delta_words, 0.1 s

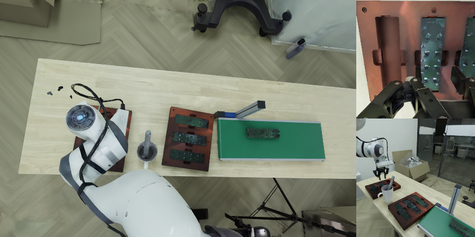R -145 885 110, -1 100 0, -10 0 -100, 47. Camera 1004, 18 96 20, 98 -18 0

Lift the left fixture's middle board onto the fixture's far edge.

R left 9 down 28 away 11 tipaway 1 open 1
